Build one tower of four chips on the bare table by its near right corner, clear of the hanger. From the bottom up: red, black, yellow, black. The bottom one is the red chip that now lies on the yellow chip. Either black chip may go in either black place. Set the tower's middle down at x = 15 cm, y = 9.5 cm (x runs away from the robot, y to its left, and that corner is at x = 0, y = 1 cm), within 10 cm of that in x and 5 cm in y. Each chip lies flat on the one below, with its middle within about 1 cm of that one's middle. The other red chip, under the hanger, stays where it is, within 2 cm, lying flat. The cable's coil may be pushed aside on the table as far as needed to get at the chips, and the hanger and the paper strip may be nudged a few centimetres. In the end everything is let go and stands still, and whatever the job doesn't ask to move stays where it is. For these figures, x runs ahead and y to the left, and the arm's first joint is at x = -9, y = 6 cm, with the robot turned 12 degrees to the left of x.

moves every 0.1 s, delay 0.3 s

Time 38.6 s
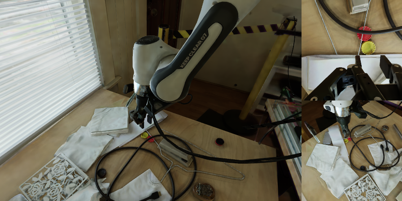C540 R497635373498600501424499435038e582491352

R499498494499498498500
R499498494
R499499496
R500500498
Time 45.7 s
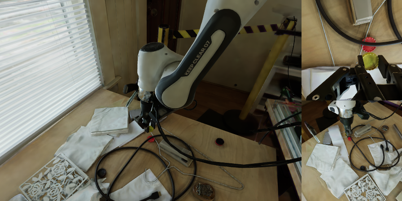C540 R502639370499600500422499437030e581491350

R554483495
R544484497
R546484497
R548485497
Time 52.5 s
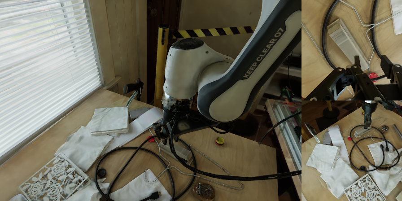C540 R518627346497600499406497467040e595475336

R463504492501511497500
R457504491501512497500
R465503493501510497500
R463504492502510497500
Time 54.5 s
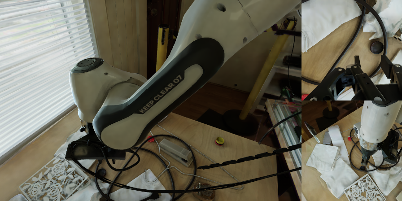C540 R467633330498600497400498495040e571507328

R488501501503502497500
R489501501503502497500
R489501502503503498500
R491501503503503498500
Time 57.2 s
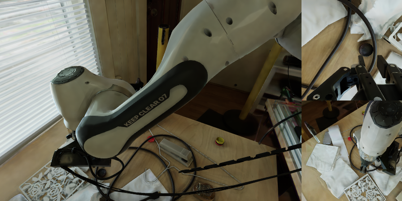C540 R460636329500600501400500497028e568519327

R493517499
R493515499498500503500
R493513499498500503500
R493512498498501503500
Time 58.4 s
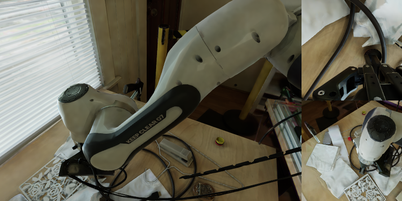C540 R461648330502600502400502497009e566527327

R496503498498500502500
R496502498
R498502498
R499501498
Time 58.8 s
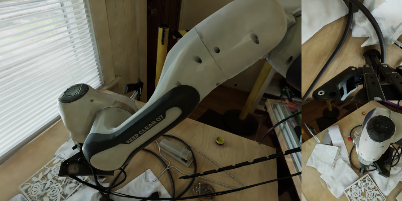C540 R460648330501600502400501497009e566528327

R499501498
hold
hold
hold
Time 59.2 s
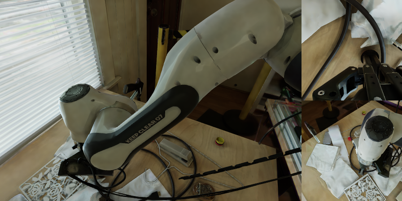C540 R459649330500600501400500498009e566528328

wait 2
R500500500500500500528
R501500500500500500528
R501501500500500500526
R501502501500500500517
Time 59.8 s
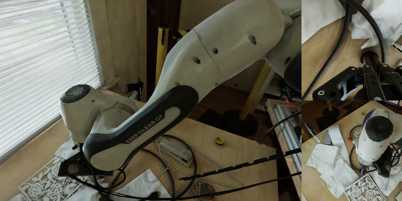C540 R459649329500600500400500498010e566528328

R500504501500500500508
R500505501
R499505501
R499505501
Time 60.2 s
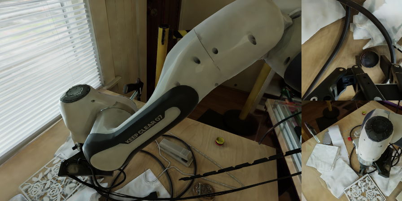C540 R459649329500600500400500497038e566528328

R499503501
R499502501
hold
hold
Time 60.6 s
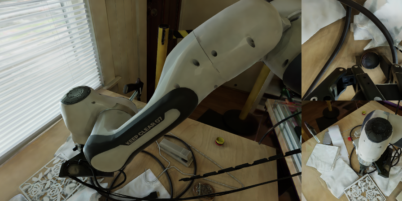C540 R460650329500600500400500497038e566529328

hold
R499500501500500500461
R499500500500500500461
R500500500500500500463
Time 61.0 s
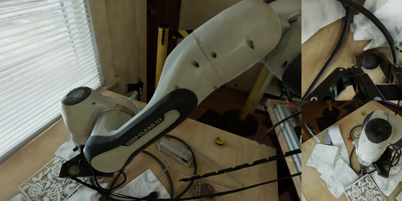C540 R459651329500600500400500497038e566530328

R501501500500500500470
R501501500500500500470
R501501500500500500470
hold
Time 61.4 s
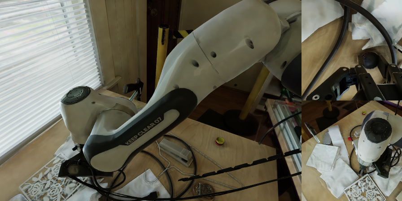C540 R459650329499600500400499497030e566529328

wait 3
R501486500
R501472500
R514457503
R528444507
R544447511500499498490
R557455512500498497490
R565463513501497497490
R555475509501497497490
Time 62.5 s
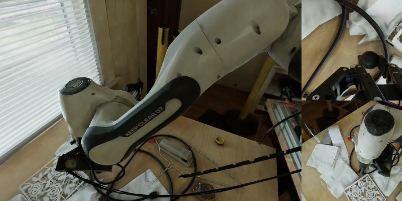C540 R459643330497600500400497497030e567523328

R556479509501496498490
R557480510501495499490
R561480512501495499490
R551481509501496498490
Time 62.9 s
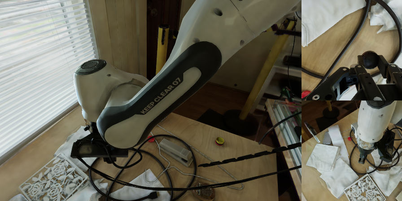C540 R470635334499600499400499495030e572507329

R552481509501496498490
R554481511501495499490
R559482513501494499490
R549483511501495499490
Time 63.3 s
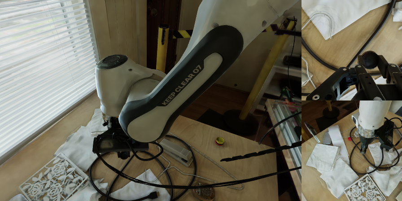C540 R481633337499600499400499490030e576497330

R550483512501495499490
R552483513501495500490
R558484515501494500490
R548485512501496499490
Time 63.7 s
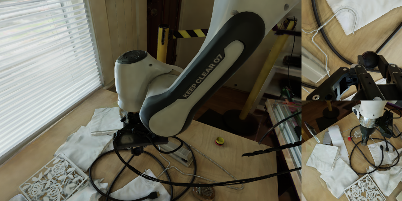C540 R492632339499600499401499485030e581490331

R550485511501495499490
R551485512501494500490
R557487514501493500490
R547487511501495499490
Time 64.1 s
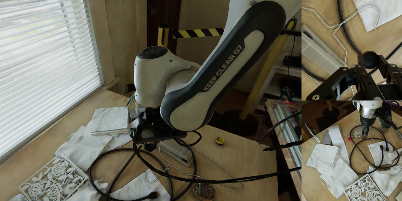C540 R503631343499600499402499481030e586484332

R549488511500495499490
R550488511500494500490
R556489512500494500490
R546489508500495500490
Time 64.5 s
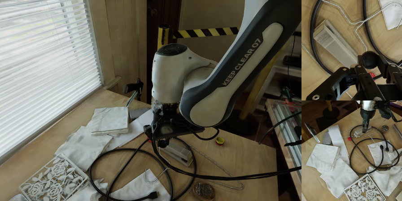C540 R514630346500600500403500477030e591479334

R547489507500495500490
R548490507500494500490
R554491509500493500490
R544491506500495500490
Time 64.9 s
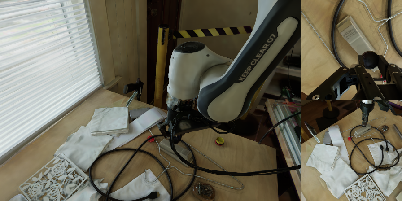C540 R526631351500600500404500472030e595475336

R546492506500495500490
R547493506499494500490
R553495507499493500490
R543493505499495500490
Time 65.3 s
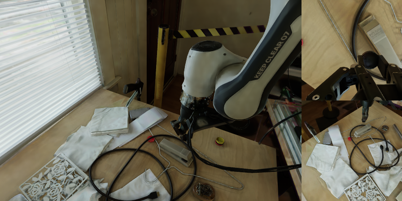C540 R537631354500600501405500468030e599472338

R544495506499496501490
R545496505499497501490
R550499507499497501490
R540497504
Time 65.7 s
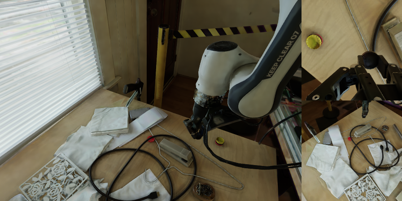C540 R547632357501600501407501464030e601470341

R541500505
R540503504
R542505505
R535504504
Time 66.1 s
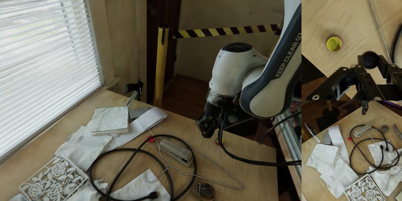C540 R558635360500600500408500461030e603470344

R528508503
R522511501
R519514500
R517514500
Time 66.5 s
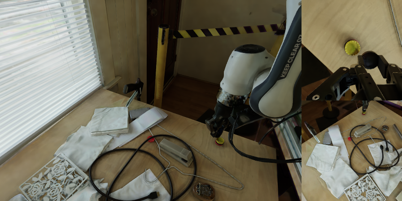C540 R568637363499600500408499461030e603470350

R515512500
R512511499
R508509498
R506509497
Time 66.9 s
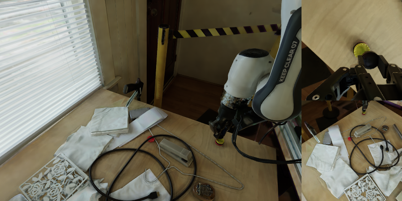C540 R572640364499600500408499461030e601472353

R504509497
R503508498
R502506498
R502503498
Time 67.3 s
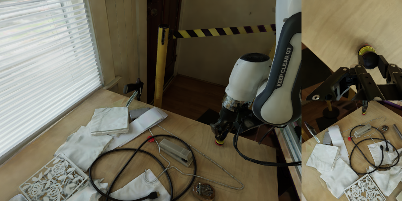C540 R574644364499600500408500461030e598475356

R502501498
R502500498
R502499498
R502499499
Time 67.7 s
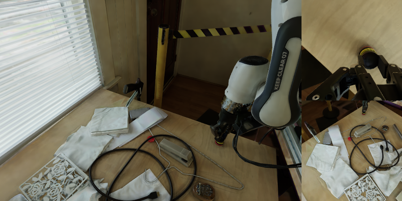C540 R574645364500600500408500461030e596477357

R503499499
R503499499
R503499498
R502499498
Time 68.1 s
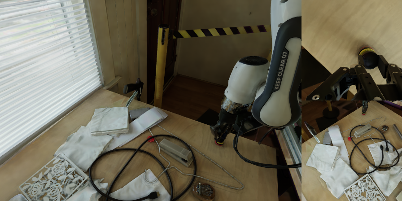C540 R574646364499600500408499460030e596478357

R501499499
hold
hold
hold
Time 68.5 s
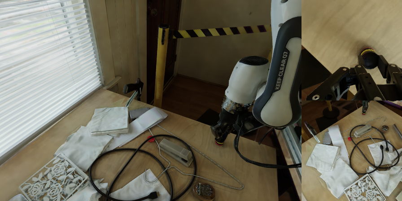C540 R574646363500600500408499460030e596478358

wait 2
R500498499501500500540
R500498499501500500540
R500498499500500500540
R500498500500500500540
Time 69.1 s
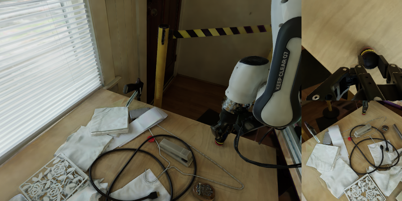C540 R574646363499600500408499460030e596478357

R500486502500500500540
R500474502500500500532
R497459503500500499523
R495449504500500499514
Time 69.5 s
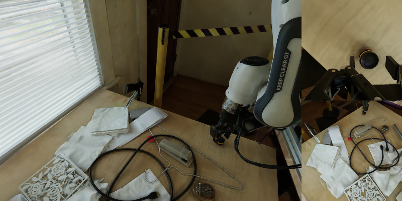C540 R574646363499600500408499460060e597477357

R490447505500500499505
R488449504
R493464500
R499479497
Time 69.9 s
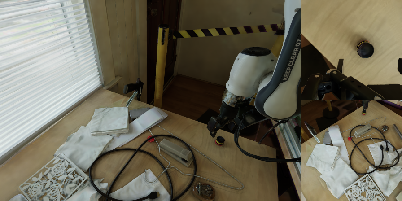C540 R572637365499600501408500460088e604470352

R504491498
R506498499
R504500501
R503500501
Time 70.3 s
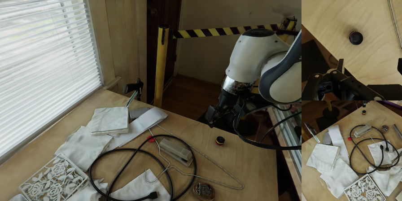C540 R569626366498600501408499460088e616463345

hold
hold
R498499500
R497499500
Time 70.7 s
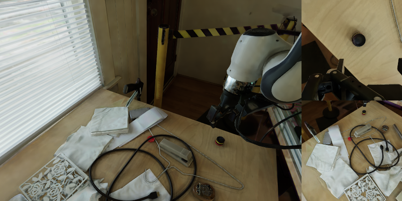C540 R570626365499600501408500460088e617463345

R497500500
R498500501
hold
hold
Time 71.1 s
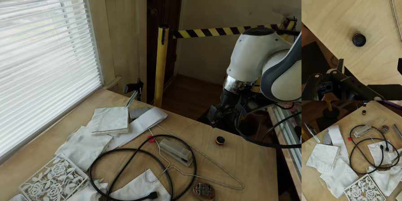C540 R570626365500600500408500460088e618462345

hold
hold
hold
hold
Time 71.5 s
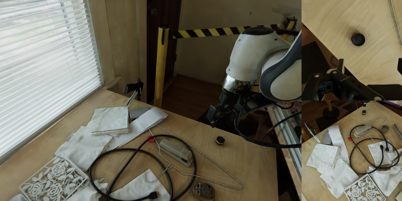C540 R570626366500600500408500460088e618462345

hold
hold
hold
hold
